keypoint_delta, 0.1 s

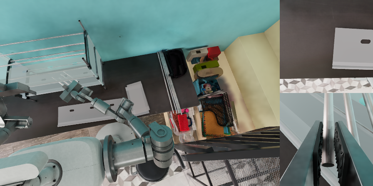R -629 1096 372, -70 53 48, 57 1 82, 10. L -803 950 261, 2 100 4, 98 -3 20, 94. Camera 1260, 0 96 27, 100 0 0

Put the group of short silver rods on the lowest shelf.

R500506501506501507495501491 L500500500500500500500500500
